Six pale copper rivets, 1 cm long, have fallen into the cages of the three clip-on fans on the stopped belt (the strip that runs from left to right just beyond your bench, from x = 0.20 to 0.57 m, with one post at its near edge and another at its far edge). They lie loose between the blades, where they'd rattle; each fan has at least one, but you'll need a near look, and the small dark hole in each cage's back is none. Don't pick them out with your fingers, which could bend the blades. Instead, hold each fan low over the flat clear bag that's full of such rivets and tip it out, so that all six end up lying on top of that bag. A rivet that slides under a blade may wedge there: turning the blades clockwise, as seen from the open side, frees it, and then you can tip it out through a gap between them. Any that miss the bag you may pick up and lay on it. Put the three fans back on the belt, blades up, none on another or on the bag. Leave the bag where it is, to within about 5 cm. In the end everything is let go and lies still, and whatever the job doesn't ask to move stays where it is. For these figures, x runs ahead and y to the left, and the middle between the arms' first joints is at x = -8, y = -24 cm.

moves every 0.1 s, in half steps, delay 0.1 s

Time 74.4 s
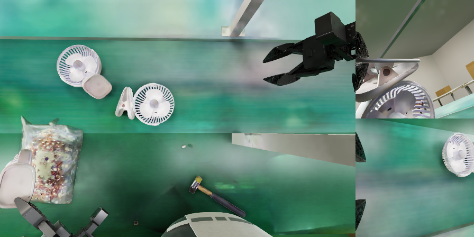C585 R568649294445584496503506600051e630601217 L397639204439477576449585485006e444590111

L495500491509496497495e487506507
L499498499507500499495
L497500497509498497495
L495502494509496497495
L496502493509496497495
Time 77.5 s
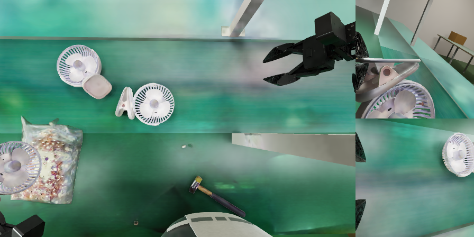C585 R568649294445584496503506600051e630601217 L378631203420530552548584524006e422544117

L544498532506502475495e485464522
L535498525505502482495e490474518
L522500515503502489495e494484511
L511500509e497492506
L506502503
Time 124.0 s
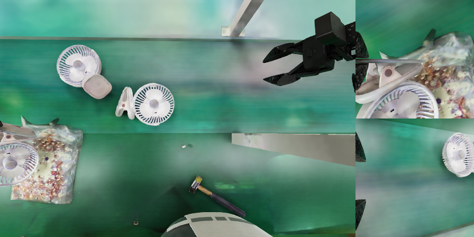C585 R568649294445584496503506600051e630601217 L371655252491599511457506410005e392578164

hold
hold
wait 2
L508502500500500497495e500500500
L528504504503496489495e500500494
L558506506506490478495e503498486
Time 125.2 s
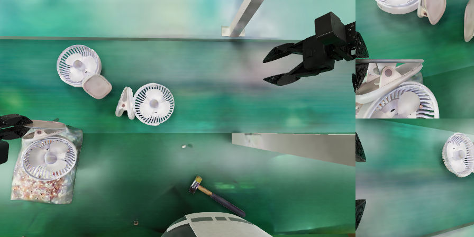C585 R568649294445584496503506600051e630601217 L400655254527594521486525404005e394577158

L604494476491462450495e508484462
L597494469487462452495e508482462
L583498463481462457495e509480463
L573498461478464463495e508478468
L565498461480468467496e508478471
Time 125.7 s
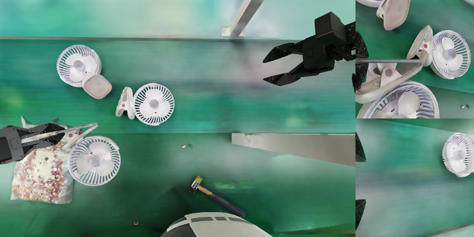C585 R568649294445584496503506600051e630601217 L423653247555579525529510405005e396573150

L552500462481474474495e508480476
L539500469484482483495e506484483
L525500479490490490495e503490492
L510500493496496496495e502496496
L500500497
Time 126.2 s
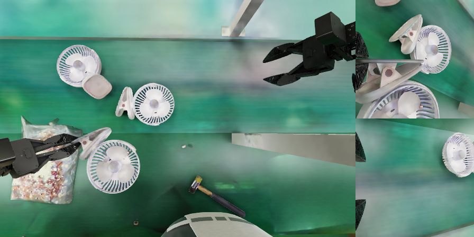C585 R568649294445584496503506600051e630601217 L431654241562574525543494410005e397570146

hold
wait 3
L503510500
L503522500
L500532500
L500532500
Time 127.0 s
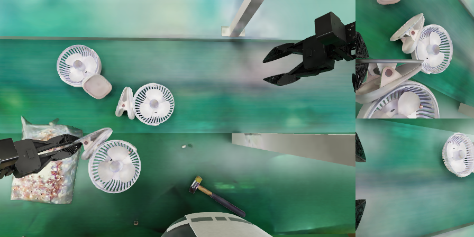C585 R568649294445584496503506600051e630601217 L432657241563573525543494410005e397570147

L500532500
L500532500
L499532499
L499532499500502500495
L500524500
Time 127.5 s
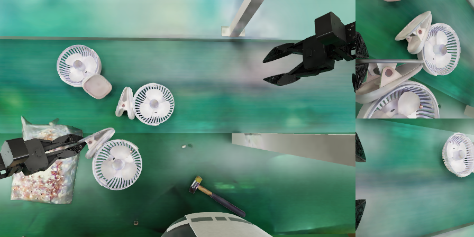C585 R568649294445584496503506600051e630601217 L432664241563573525543494410005e395572150

L500526500
L500528500
L499532499
L500532500
L500532500
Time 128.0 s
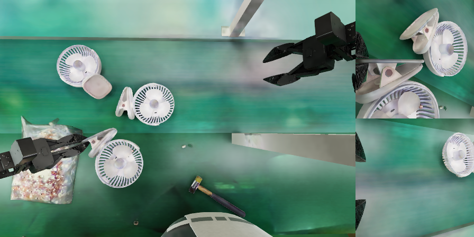C585 R568649294445584496503506600051e630601217 L432671241563573525543495410005e394573154

L500532497
L500532497
L499532499
L500524500
L500524500
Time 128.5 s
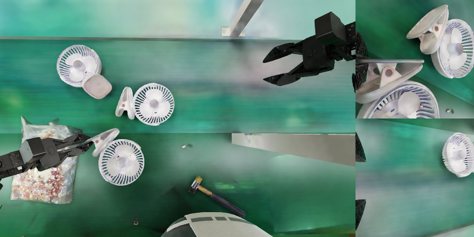C585 R568649294445584496503506600051e630601217 L431678241563573525543494410005e393574159

L500528500
L499532499
L500524497
L500518497
L500516500
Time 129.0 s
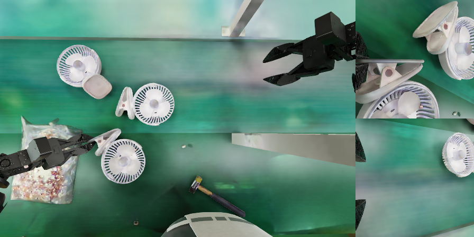C585 R568649294445584496503506600051e630601217 L432684241563573525542494410005e392575163

L500514500
L500510500
L499504501503500500523
L499502501503500500523
L496502498500500500520
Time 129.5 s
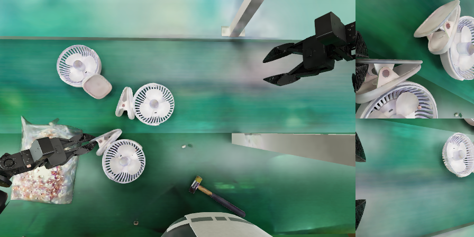C585 R568649294445584496503506600051e630601217 L432685242564573526542495409020e392575165

L496504496499500501509
L497504497
hold
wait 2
L489468494500500500506
L478436491500500500506
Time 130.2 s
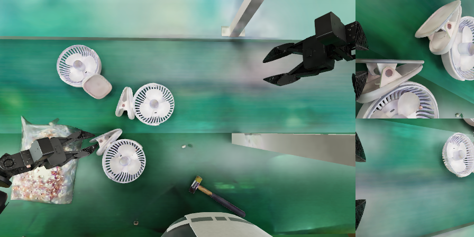C585 R568649294445584496503506600051e630601217 L431684240563573524542494409029e393574162

L492424491503490500509
L515428486503484500507
L530430477501484499526
L530428477501484499524
L517456486500490500518
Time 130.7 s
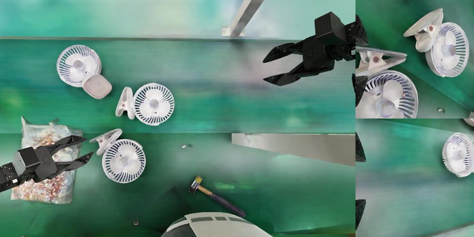C585 R568649294445584496503506600051e630601217 L434666236560573532552494415053e397571145

L504484496501498501507
hold
hold
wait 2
L503498503500498500500e501500499
L510498507501492499500e502498496
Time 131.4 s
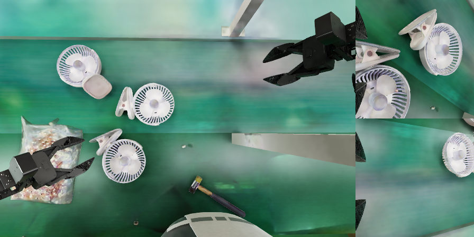C585 R568649294445584496503506600051e630601217 L435664235559573533553495415059e400569140

L521500513503484497500e502494496
L532504511500478497500e503492494
L541504505497474497500e503490492
L545504501497472497500e503488492
L547508491494470500500e503486492
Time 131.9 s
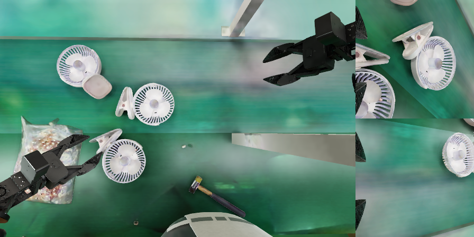C585 R568649294445584496503506600051e630601217 L441665239552572546570496429059e400567139

L546512479491470503500e505484490
L548510466489472503500e505484490
L544510453486472505500e505484490
L541508445484476507500e505484490
L540504440484482507500e504484493
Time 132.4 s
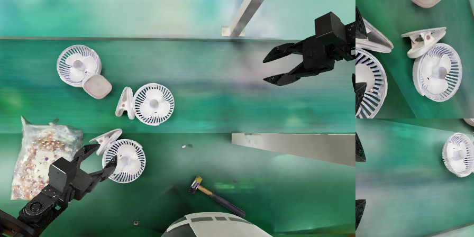C585 R568649294445584496503506600051e630601217 L450668231534579551587494451059e401563137

L533500441486486508500e503486494
L528498448486490508500e503488494
L522496460489494505500e503492497
L516496476496496504500e501494499
L507498487e501496499
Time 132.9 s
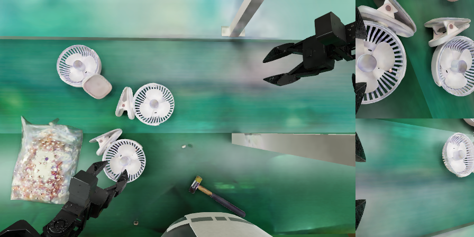C585 R568649294445584496503506600051e630601217 L455667221523586546592496460059e402561136

L504500493
hold
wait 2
L503512503499502499491
L505522506499502499491
L505528506500502500492
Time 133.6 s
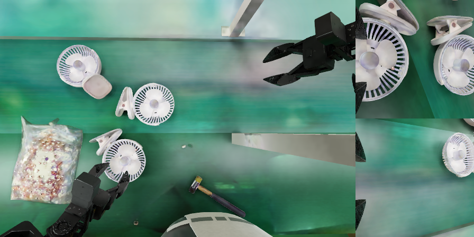C585 R568649294445584496503506600051e630601217 L456669220524586545591496460054e401562137

L504526504
L503524503
L504522504
L504520504e485506528
L503518503e487504527
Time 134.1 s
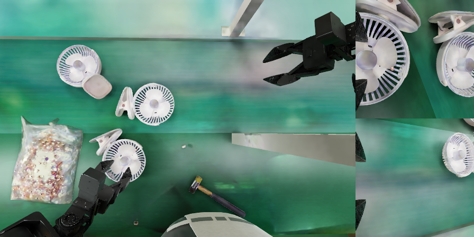C585 R568649294445584496503506600051e630601217 L457674222524586546591496460051e398566142

L503518500
L501516501499502499500
L501512501
L500512503
L501512501
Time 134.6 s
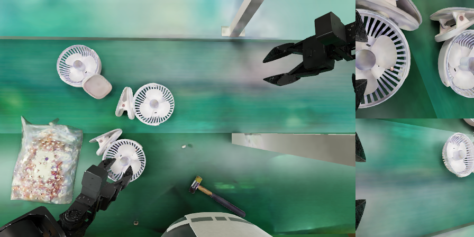C585 R568649294445584496503506600051e630601217 L458677222525586545591495459051e396567146

L501510501
L500508500
L499506501
L499508501
L499510501
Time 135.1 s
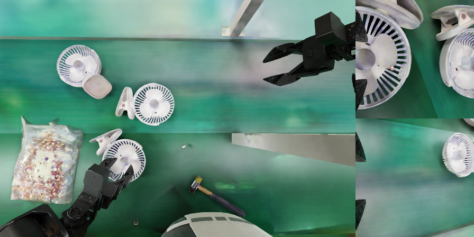C585 R568649294445584496503506600051e630601217 L458679222525586545591495459051e396568148

L499510499
L499510499
L500510500e494500517
L499506501e493498515
L499508499
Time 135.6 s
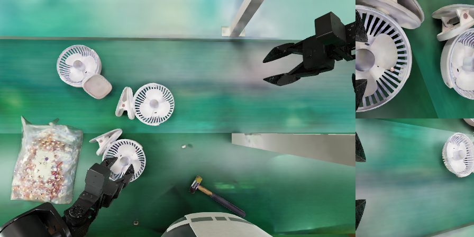C585 R568649294445584496503506600051e630601217 L458681223525586545591495459051e395569150

L497508500
L499510499
L499508499
L499504499500500500470
L499502501500500500470
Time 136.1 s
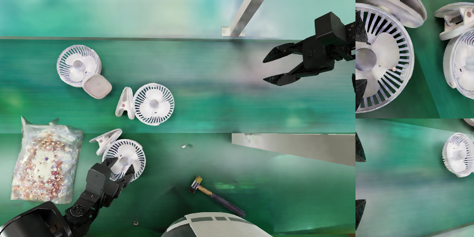C585 R568649294445584496503506600051e630601217 L458682222525586545591495459045e394569152

L499502501500500500476
L499502499500500500489
L499502499500500500489
L499502499500500500489
hold
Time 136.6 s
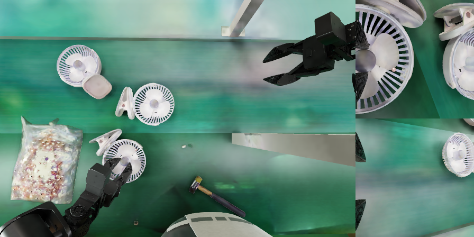C585 R568649294445584496503506600051e630601217 L458682223525586545591495459032e395569151

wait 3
L500502500499494501490
L500502500499490501490
L499502499499488501490
L499502499500488500490
L499502499500488500490
L499502499499486501490
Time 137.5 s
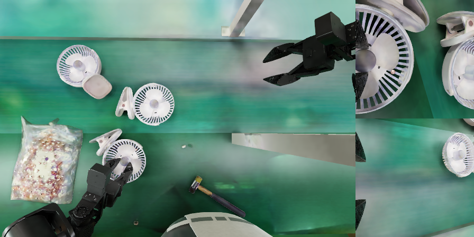C585 R568649294445584496503506600051e630601217 L458682223520586547595495469032e395571151

L499502499499486501490
L499502499500486500490
L499502499500492500490
hold
hold
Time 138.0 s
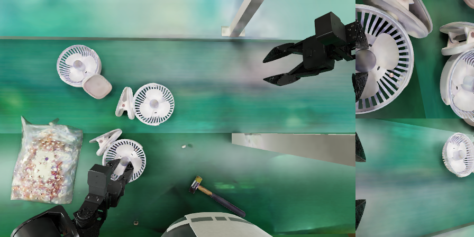C585 R568649294445584496503506600051e630601217 L458682223516586549597495477032e396573150

hold
L499502499499506501490
L499502499500512500490
L499502499500514500490
L499502499500514500490
L499502499500514500490
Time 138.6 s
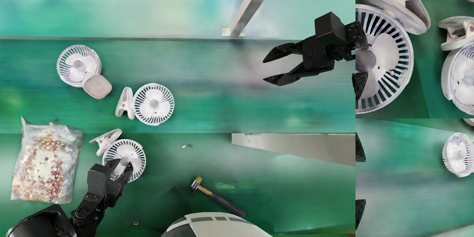C585 R568649294445584496503506600051e630601217 L458682223520586547595495469032e395571150

L499502499500514500490
L499502499500514500490
L497502500499514501490
L497502500499514501490
L497502500500514500490
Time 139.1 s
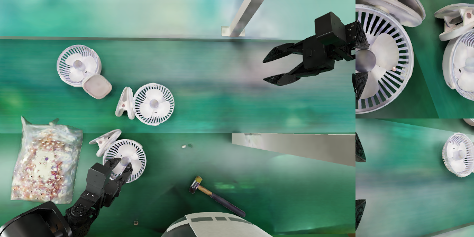C585 R568649294445584496503506600051e630601217 L458682223526586544590495457032e394569152

L499502499500514500490
L499502499500514500490
L499502499500514500490
L499502499500514500490
L500502497500514500490
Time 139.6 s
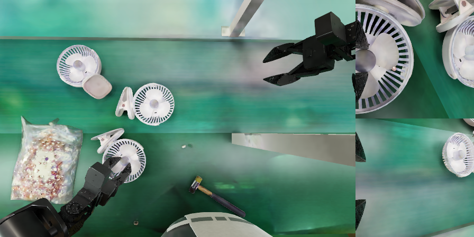C585 R568649294445584496503506600051e630601217 L458682223532585541584495447032e394567153

L500502497500514500490
L500502497500514500490
L500502497499514499490
L500502497499508499490
hold
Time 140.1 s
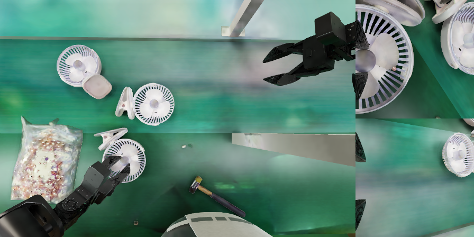C585 R568649294445584496503506600051e630601217 L458682223536585538578494438032e393566154

hold
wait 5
L500502497499496501490
L500502497499490501490
L500502497499488501490
L500502497499488501490
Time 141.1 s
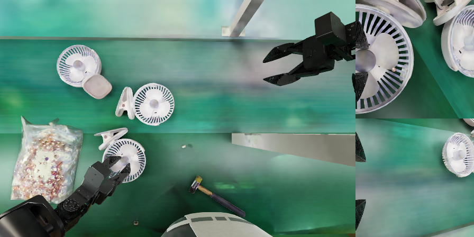C585 R568649294445584496503506600051e630601217 L458682223534585540582495443032e393567154

L500502497499488501490
L500502497500488500490
L500502497500488500490
L499502496499488501490
L500502497499488501490
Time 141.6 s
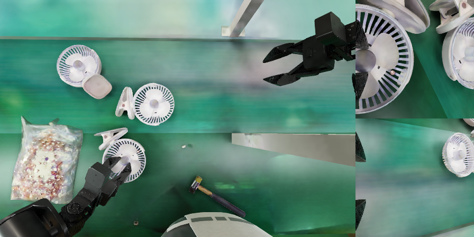C585 R568649294445584496503506600051e630601217 L458682223529586543587495452032e394568153

L500502497499486501490
L500502497500486500490
L499502496500488500490
L499502496499494501490
hold
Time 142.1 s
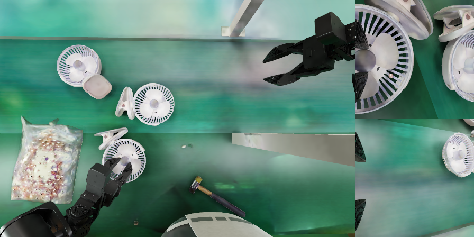C585 R568649294445584496503506600051e630601217 L458682223524586546592495461032e394569152

hold
hold
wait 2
L500504497499504499490
L500506497499510499490
L499508499499514499490
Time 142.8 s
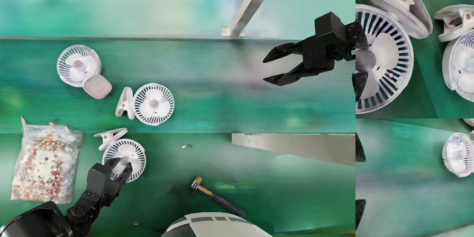C585 R568649294445584496503506600051e630601217 L458682223525586545591495458032e394569152

L500500500500500500490
L500500500500500500490
L501490501
L501488501
L504480504
